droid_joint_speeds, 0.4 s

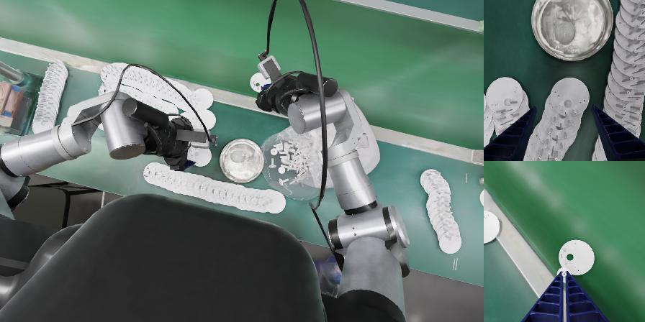R joints -39 -23 29 -82 -44 58 -108, 492 -30 68, 43 51 -75, 77 -64 0, 5. L joints -23 54 -40 -122 55 69 115, 269 120 60, 8 -40 -91, -99 -16 -1, 73. Camera 160 -41 859, 13 3 -99, 23 -97 0

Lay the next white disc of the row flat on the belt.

[0.00, 0.00, 0.00, 0.00, 0.00, 0.00, 0.00, 1.00, -0.03, 0.00, -0.04, 0.02, 0.05, 0.03, 0.10, 0.29]
